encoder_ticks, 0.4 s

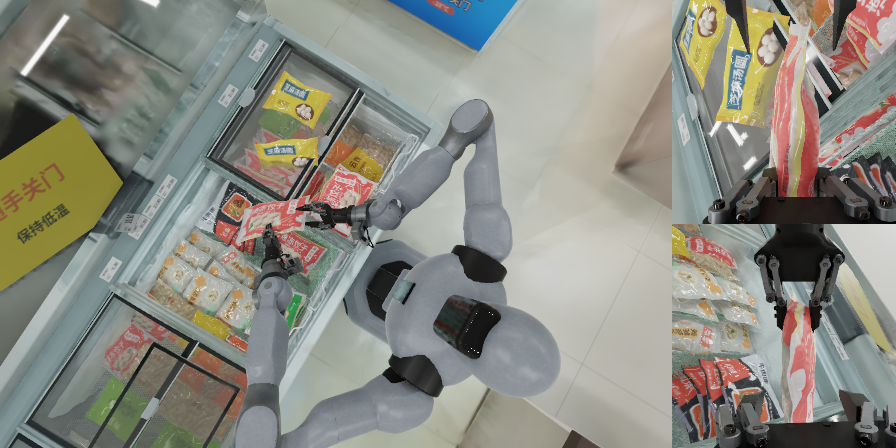R joints 8 31 -74 130 34 -35 28, 476 -43 517, 80 44 -40, 57 -37 73, 69. L joints -55 -51 113 -109 -25 10 0, 551 37 498, 52 -52 -68, -57 38 -73, 27. Camera 320 21 1627, 4 -9 -99, -85 -52 2
2138,2404,1210,3530,2440,1651,2368,69,1419,1466,3338,811,1759,2163,2043,27

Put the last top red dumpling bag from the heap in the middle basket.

2157,2356,1184,3581,2433,1652,2375,70,1420,1469,3342,812,1767,2155,2042,0
